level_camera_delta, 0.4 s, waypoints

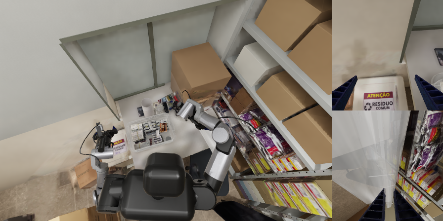R 318 983 333, 66 74 -14, 74 -60 30, 16. L -449 1065 362, -27 55 79, 95 1 31, 103. Camera 1277, 0 90 43, 100 0 0

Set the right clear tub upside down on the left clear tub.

R438435467501520550484 L500500500
